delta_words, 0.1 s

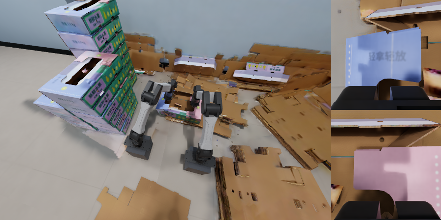R 271 827 598, 14 90 40, 95 -2 -30, 0. L 13 822 675, -5 90 44, 94 20 -29, 0. Camera 959, 0 83 56, 100 0 0

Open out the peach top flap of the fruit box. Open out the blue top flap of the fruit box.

R right 3 down 3 tipleft 1 L left 55 up 3 away 25 tipaway 1 cw 1 tipleft 1
